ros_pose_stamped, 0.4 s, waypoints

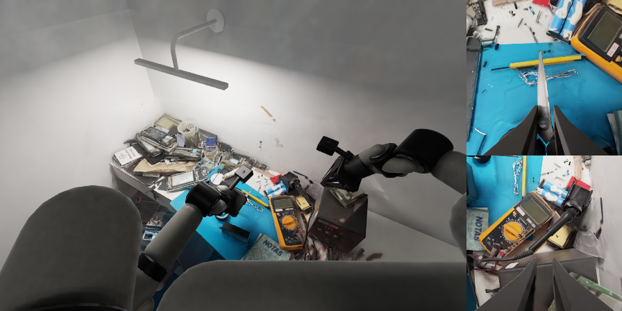R 433 -204 202, 26 39 -88, 82 -57 -1, 16. L 444 39 81, 41 -45 -80, -71 -71 3, 16. Base. Camera 65 61 680, 70 0 -71, 1 -100 0
right_pose: {position: {x: 0.4328, y: -0.2042, z: 0.2019}, orientation: {x: -0.860, y: -0.448, z: -0.212, w: 0.119}}
right_gripper: {position: 0.0157}
left_pose: {position: {x: 0.4436, y: 0.0392, z: 0.0811}, orientation: {x: 0.878, y: -0.358, z: 0.287, w: 0.137}}
left_gripper: {position: 0.0156}
base: {forward: 0.0000, left: 0.0000, turn_left: 0.000}

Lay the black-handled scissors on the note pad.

right_pose: {position: {x: 0.4328, y: -0.2043, z: 0.2020}, orientation: {x: -0.860, y: -0.448, z: -0.213, w: 0.119}}
right_gripper: {position: 0.0167}
left_pose: {position: {x: 0.3950, y: 0.0128, z: 0.0905}, orientation: {x: 0.783, y: -0.530, z: 0.254, w: 0.205}}
left_gripper: {position: 0.0000}
base: {forward: -0.0001, left: 0.0000, turn_left: 0.001}
